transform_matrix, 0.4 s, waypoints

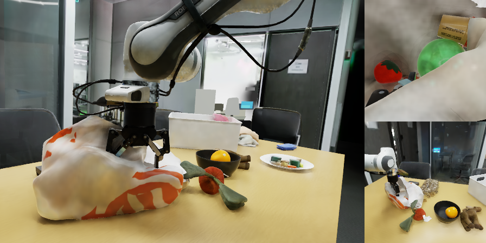R 569 100 93, -2 -1 -100, -57 -82 2, 88. Camera 144 500 296, 59 -79 -12, -79 -61 8
matrix: 0.820 -0.571 -0.020 0.569 -0.572 -0.821 -0.005 0.100 -0.014 0.016 -1.000 0.093; gripper: 0.088

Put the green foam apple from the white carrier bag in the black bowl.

matrix: 0.819 -0.574 -0.007 0.570 -0.574 -0.819 0.000 0.100 -0.005 0.004 -1.000 0.036
